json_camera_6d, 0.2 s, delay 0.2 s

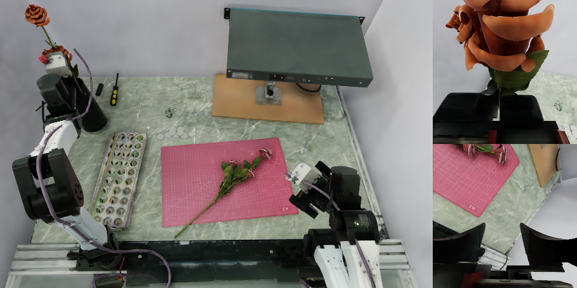R 295 134 874, -17 -23 96, 60 -80 -8, 86. L -471 -208 953, -27 -75 60, 96 -22 15, 2. Camera 949, 1 -52 -85
{"right": {"position": [0.295, 0.134, 0.874], "rotation": [-0.782, -0.559, -0.277, 0.599, -0.796, -0.085], "gripper": 0.086}, "left": {"position": [-0.471, -0.208, 0.953], "rotation": [-0.022, -0.620, -0.784, 0.964, -0.222, 0.148], "gripper": 0.002}}

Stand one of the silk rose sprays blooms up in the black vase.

{"right": {"position": [0.295, 0.134, 0.874], "rotation": [-0.782, -0.559, -0.277, 0.599, -0.796, -0.085], "gripper": 0.086}, "left": {"position": [-0.472, -0.211, 0.949], "rotation": [-0.014, -0.599, -0.800, 0.964, -0.221, 0.149], "gripper": 0.000}}
